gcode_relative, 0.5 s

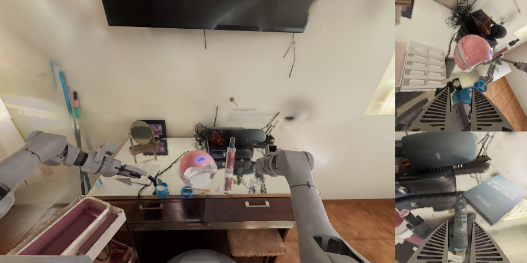R 451 -323 51, 72 -12 -69, -17 -98 0, 49. L 347 294 103, 34 -70 -63, -34 -71 61, 47. Base. Camera -238 25 626, 89 0 -45, 0 -100 0

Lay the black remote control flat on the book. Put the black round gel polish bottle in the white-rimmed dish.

T1 G91 G1 X29.1 Y-3.3 Z-27.4 A0.2 B2.1 C0.1 S49.5
T2 G91 G1 X21.7 Y-26.3 Z-37.8 A-0.1 B0.6 C0.1 S47.1
